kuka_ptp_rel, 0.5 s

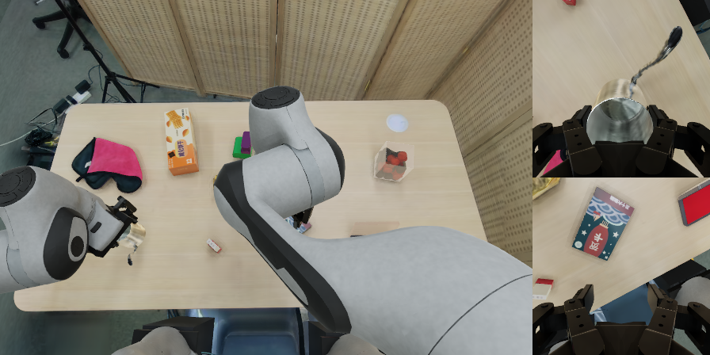R joints 23 -12 6 -138 5 110 6, 327 -48 236, -28 -9 -95, -39 -90 20, 59. L joints 7 -30 14 -169 8 139 89, 296 348 163, 0 -3 -100, -86 51 -2, 61. Camera 163 -15 879, 37 1 -93, 3 -100 0

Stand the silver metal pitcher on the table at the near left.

R: PTP_REL {A1 1.77, A2 5.55, A3 1.76, A4 4.56, A5 -0.40, A6 -1.31, A7 -5.44}
R: GRIP(59.7)
L: PTP_REL {A1 4.54, A2 3.85, A3 5.82, A4 -0.37, A5 3.82, A6 4.41, A7 6.35}
L: GRIP(20.7)
